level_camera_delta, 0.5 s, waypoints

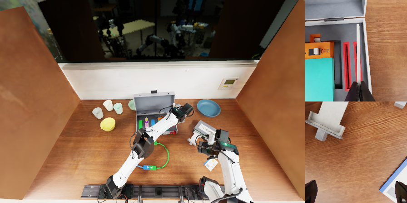R 315 769 280, -7 94 34, 94 17 -29, 77. L 151 739 512, 0 81 59, 100 -1 1, 3. Camera 878, -2 74 68, 100 2 0

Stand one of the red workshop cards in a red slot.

R567515468464558504501 L502522508505494501497
